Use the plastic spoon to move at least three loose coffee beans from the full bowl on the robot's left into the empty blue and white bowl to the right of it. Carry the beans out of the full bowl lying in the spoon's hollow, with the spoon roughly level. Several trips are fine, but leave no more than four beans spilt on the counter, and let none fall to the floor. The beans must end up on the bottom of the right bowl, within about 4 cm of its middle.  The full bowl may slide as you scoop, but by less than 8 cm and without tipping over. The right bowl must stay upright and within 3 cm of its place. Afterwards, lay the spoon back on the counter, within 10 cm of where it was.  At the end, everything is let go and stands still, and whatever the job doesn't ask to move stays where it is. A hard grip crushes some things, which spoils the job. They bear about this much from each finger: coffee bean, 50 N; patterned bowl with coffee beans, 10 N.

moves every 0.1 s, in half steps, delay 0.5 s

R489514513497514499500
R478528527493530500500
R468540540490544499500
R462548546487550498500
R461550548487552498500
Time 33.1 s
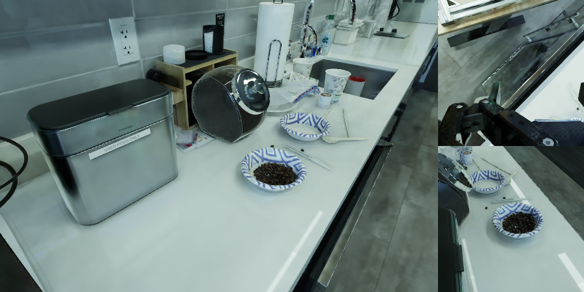C533 R639527370480594471404475487085e652451271

R462550550486554496500
R464550549486554496500
R464548549487554498500
R464548549487554498500
R463548547487556498500
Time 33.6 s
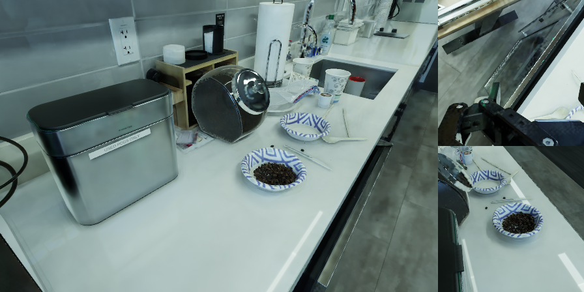C533 R634533376474592472403476509085e650449276

R463548547487556498500
R461550548485556497500
R463550547485554497500
R462552550485554497500
R462554550487554498500
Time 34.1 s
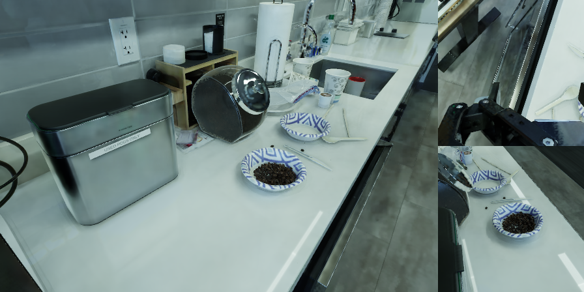C533 R628542384467591474411479541085e647447286

R462554550487554498500
R462558550487556498500
R462560550487556498500
R460566551487554498500
R459570552485554497500
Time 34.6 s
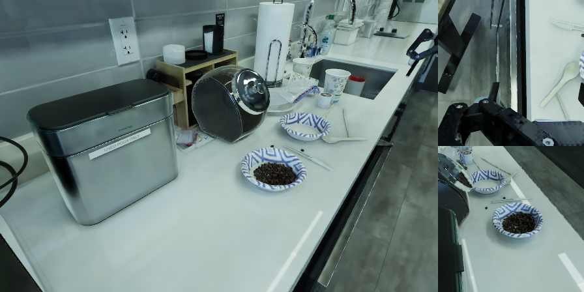C533 R621551393460589479429485569085e644446295

R459574552486552499500
R461572548487546498500
R465566544490540499500
R469554539490534499500
R474542534493528500500
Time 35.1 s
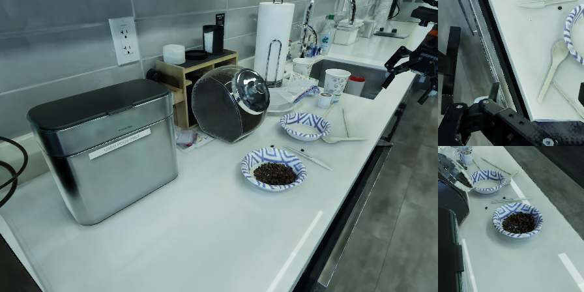C533 R614562402456589487455491589085e641446304

R476532530495522499500
R479524528496518500500
R481518527496516500500
R483514526498516501500
R483514526498514501500
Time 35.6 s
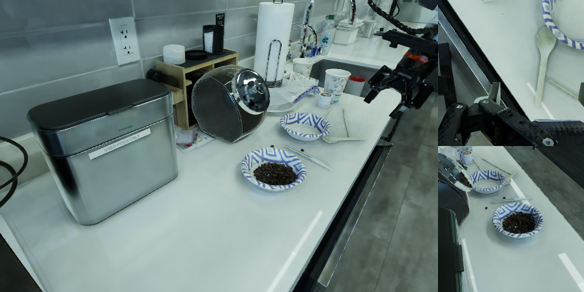C533 R609574408454588491475497597085e638447314

R482514525498514501500
R482514525497512499500
R484510521497510499500
R486504520498508501500
R489500516498506501500
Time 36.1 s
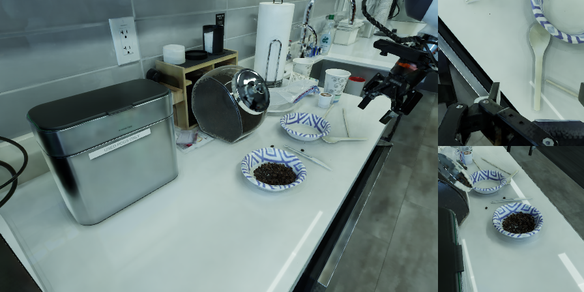C533 R607579410454589493483499599085e636449319

R490498515498506501500
R490498515
R489498513
R490498511
R492500507
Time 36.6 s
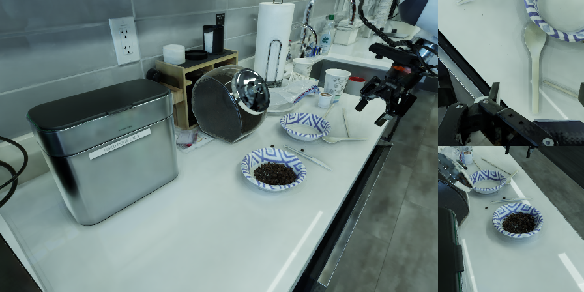C533 R606581411454589494487500599085e635449321

R498500504
hold
hold
hold
hold
